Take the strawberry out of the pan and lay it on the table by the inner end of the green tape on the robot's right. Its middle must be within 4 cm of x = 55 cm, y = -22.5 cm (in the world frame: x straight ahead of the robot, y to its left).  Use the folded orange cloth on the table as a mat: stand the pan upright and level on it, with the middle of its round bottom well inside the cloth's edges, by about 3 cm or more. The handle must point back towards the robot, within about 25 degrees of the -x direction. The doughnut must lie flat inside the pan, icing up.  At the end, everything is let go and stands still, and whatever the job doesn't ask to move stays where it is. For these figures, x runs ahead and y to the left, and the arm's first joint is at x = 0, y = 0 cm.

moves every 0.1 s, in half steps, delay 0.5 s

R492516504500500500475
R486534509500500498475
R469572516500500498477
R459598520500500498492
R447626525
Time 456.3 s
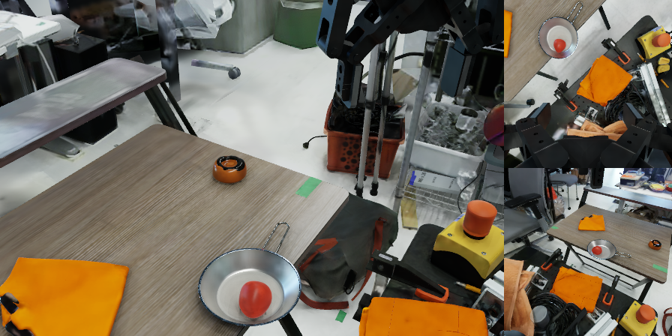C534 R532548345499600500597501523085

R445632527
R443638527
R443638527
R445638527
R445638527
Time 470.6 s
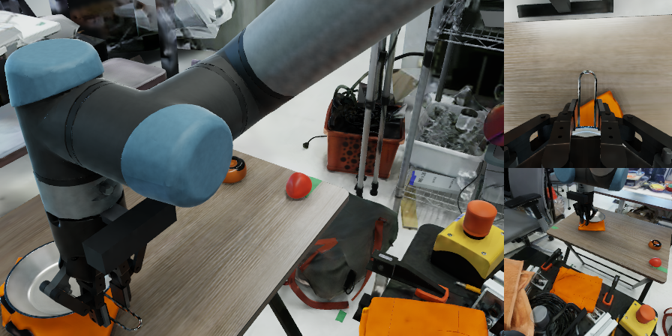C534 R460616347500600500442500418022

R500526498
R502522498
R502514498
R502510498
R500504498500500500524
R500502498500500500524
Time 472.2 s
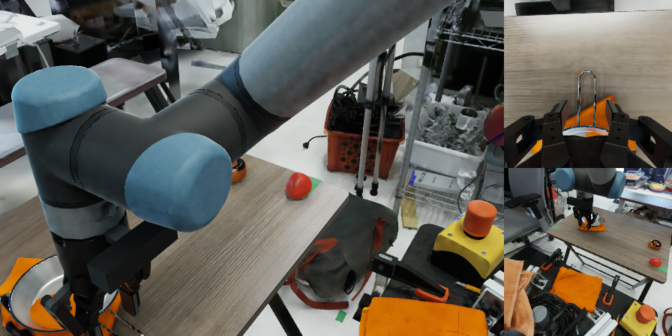C534 R460622347500600500443500418045

R500446502
R508444532500500500540
R517452559500500502540
R532470604500500502538
R541484626500500502525
R548494648500502500513
R550496649
R553498653
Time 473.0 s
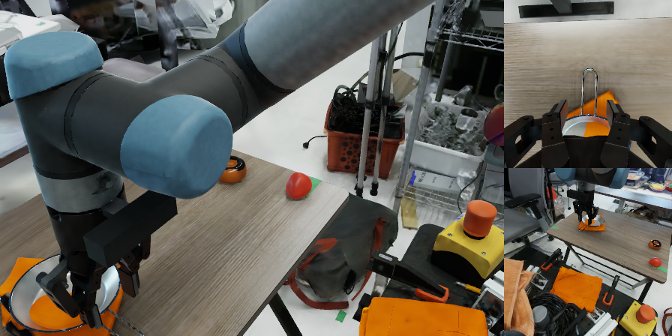C534 R461613350501600500443500418053

R552500651
R552502651
R552502651
R554510651
R555516653
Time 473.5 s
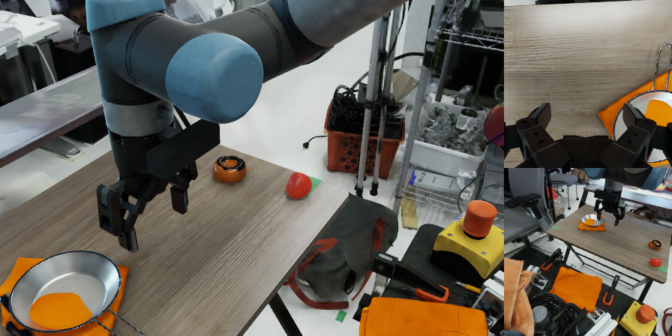C534 R470610378500600500443500418085

R552530645
R550538639
R540536606
R530530578
R516516537
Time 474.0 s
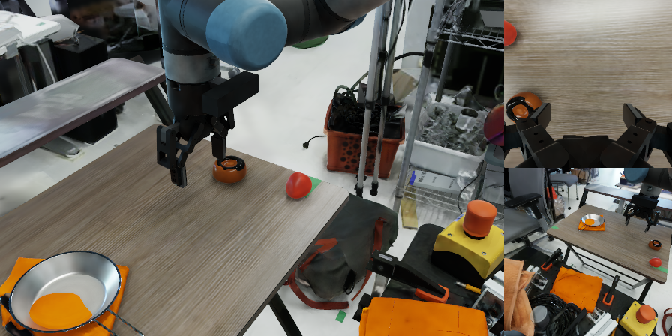C534 R482611412500600500443500418085

R509508518
R504502504
R504502504
hold
hold
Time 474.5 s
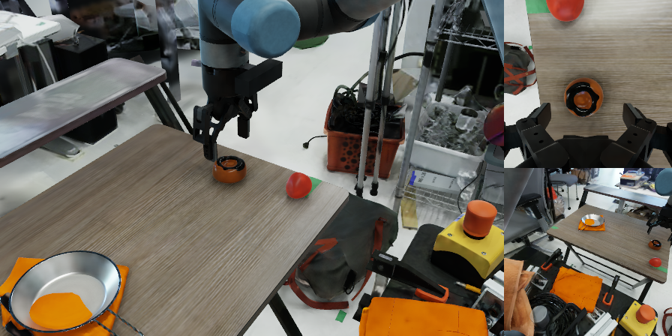C534 R490617437500600500443500418085

hold
hold
R498510498
R496520496
R496536494
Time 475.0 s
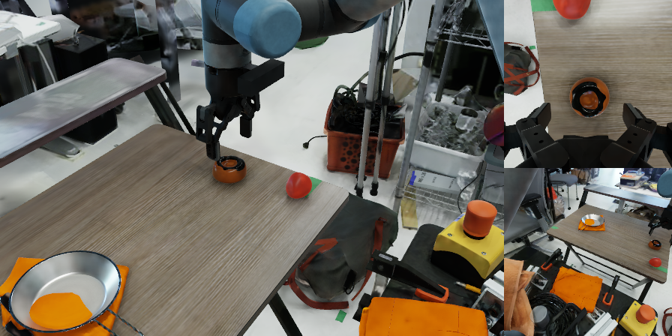C534 R491618438500600500442500418085

R496544494
R496542494
R496536494
R496522494
R496514494
R496506494
R496504494
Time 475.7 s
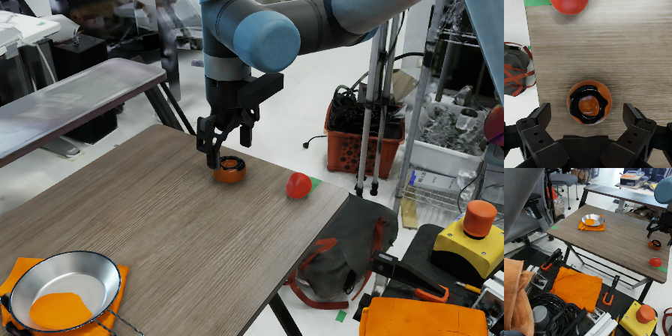C534 R491624438500600500442500418085

R496502494
R498502494
R498502496
R498502496
hold
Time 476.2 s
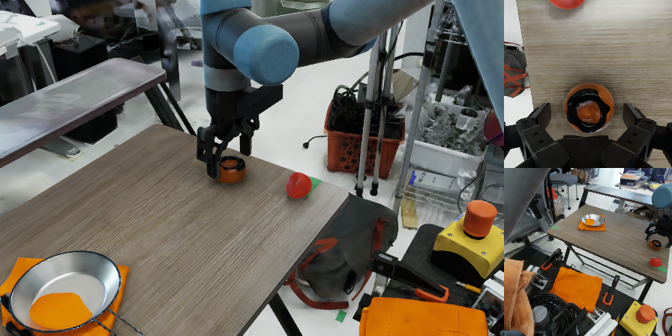C534 R490628438500600500442500418085

hold
hold
hold
R500498500500500500460
R500498500500500500460
R500498500500500500460
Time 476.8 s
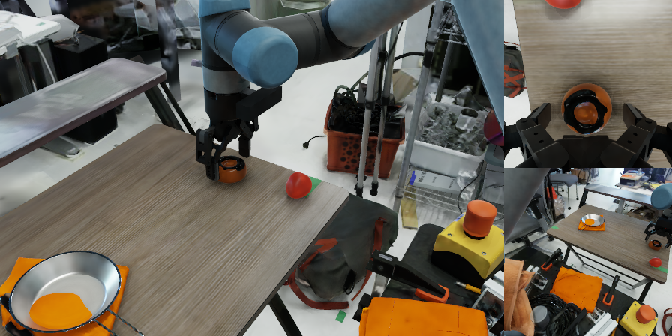C534 R490628437500600499442500418085

R500496502500500500460
R500496502500500500460
R500496500500500500460
R500486500502500500460
R500476500
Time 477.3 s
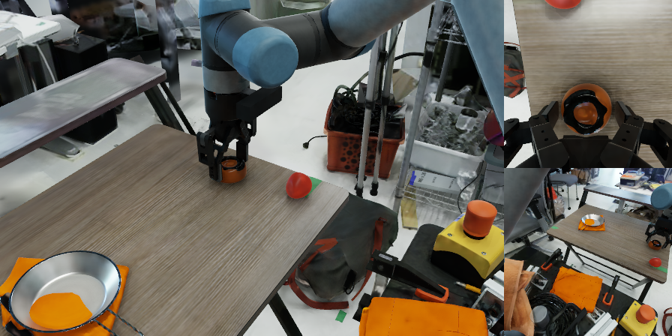C534 R490628437500600499442500418060

R500452502
R500438500
R485426483
R474428461
R448444425
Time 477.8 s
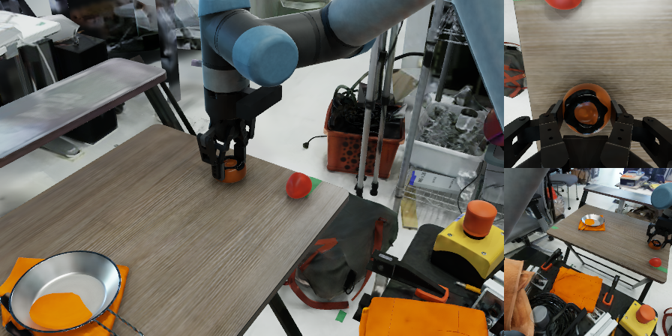C534 R490627437500600500442500418052

R434462401
R421482380
R419490376
R417496372
R417496372
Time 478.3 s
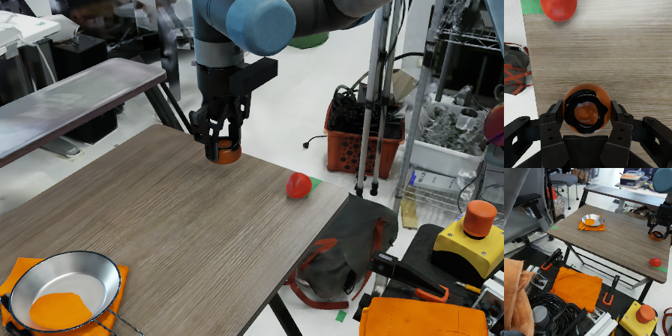C534 R487614432500600500442500418052

R417494372
R417494372
R417496372
R419498372
R421502378
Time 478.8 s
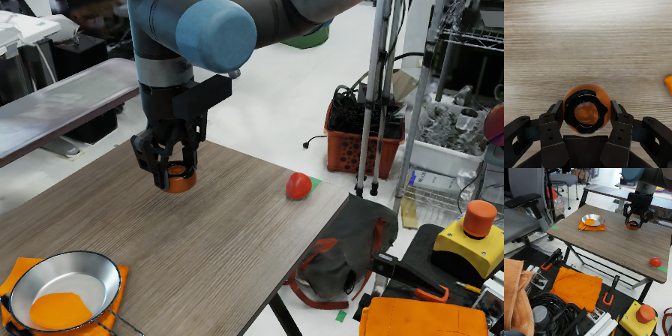C534 R470612405500600500442500418052

R423510384
R443514413
R458512436
R480506473
R489504489
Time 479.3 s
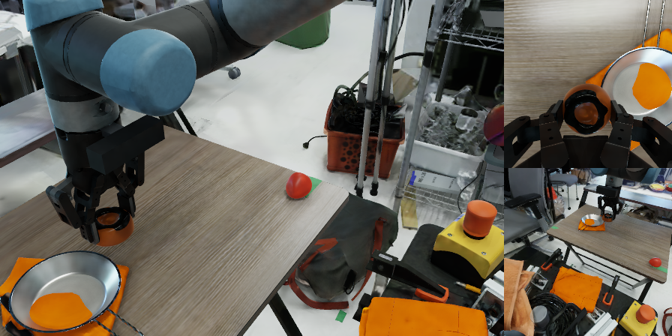C534 R451611376500600500442500418052

hold
hold
hold
hold
hold
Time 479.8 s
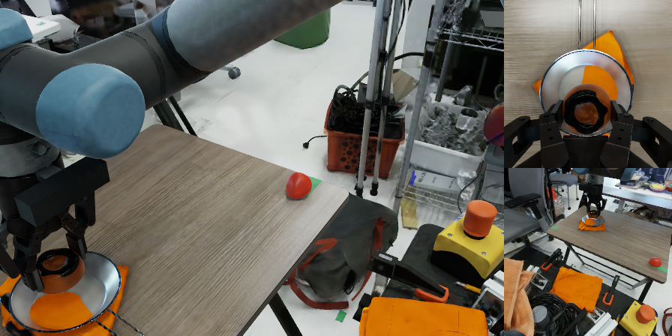C534 R441613360500600500442500418052

R500510500
R502520500
R502534502
R504542502
R504542502
R504536500
R502522500
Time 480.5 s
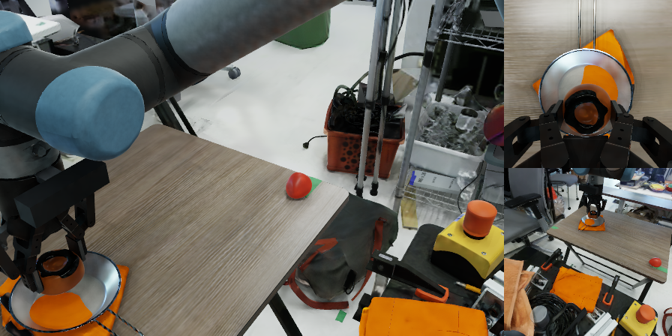C534 R441614361500600500442500418052

R504514500
R504506500498500500520
R504502500498500500520
R502502500500500500520
R502500500500500500514
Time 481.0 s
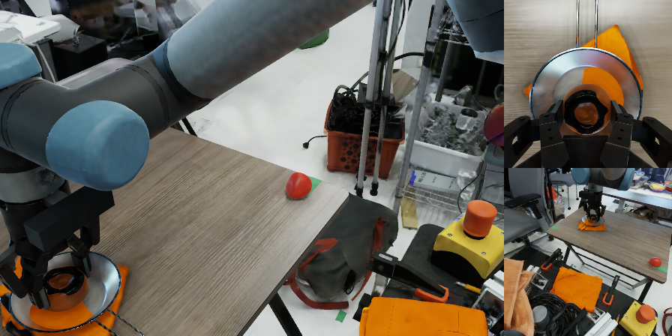C534 R441622361500600500442500418052

hold
hold
hold
R500488500
R500476500
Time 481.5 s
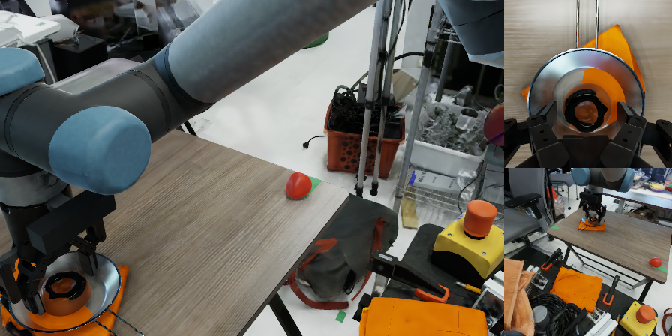C534 R441623361500600500442500418071

R500448500
R498426502
R500406500
R504402498
R510410493502500500513
R512422493502500502513
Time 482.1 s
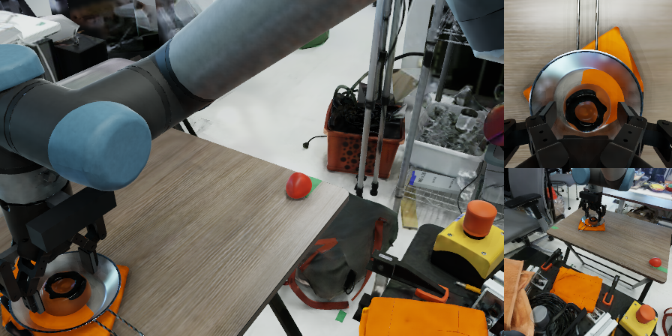C534 R441621360500600499443500418072

R510450493500500502512
R508468494
R504488496
R502490498
R500494500
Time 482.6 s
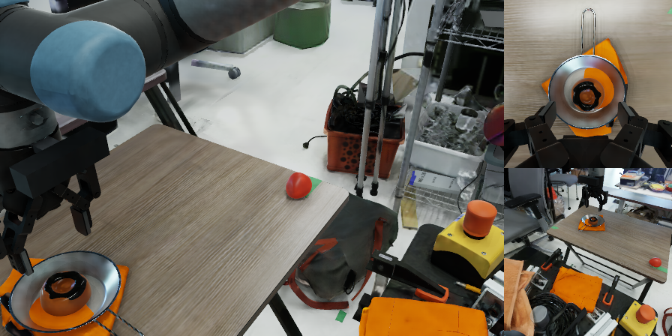C534 R443603360501600500442500418079

R500494500
R500494500
R500494500
hold
hold
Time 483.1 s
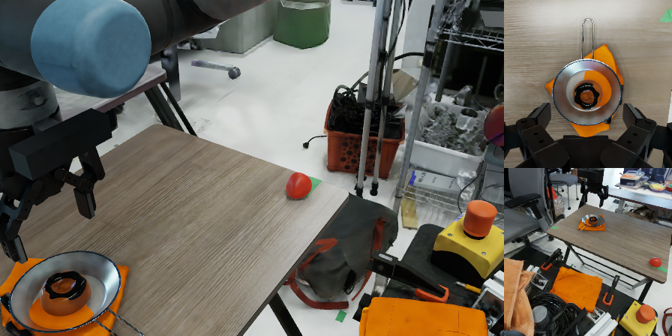C534 R444598358500600499443499418085

hold
hold
hold
hold
hold
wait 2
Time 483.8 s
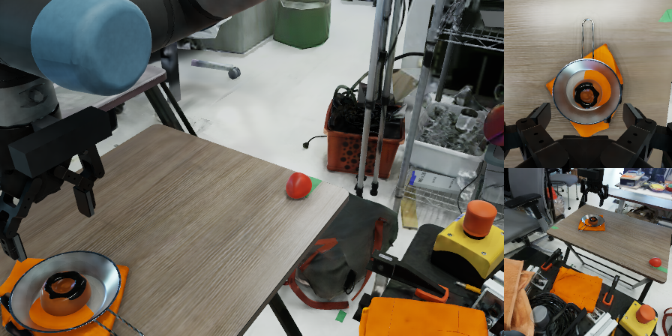C534 R444598358500600500443499418085

hold
hold
hold
hold
hold
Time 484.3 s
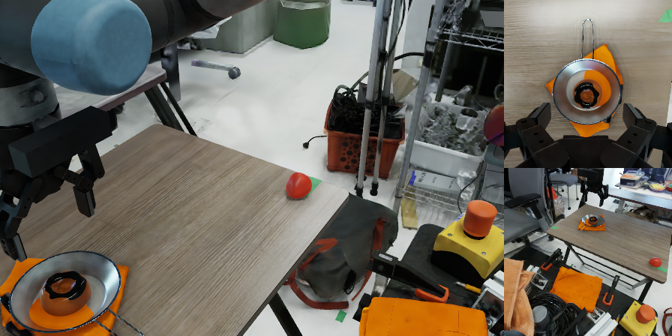C534 R444598358500600499443499418085

done
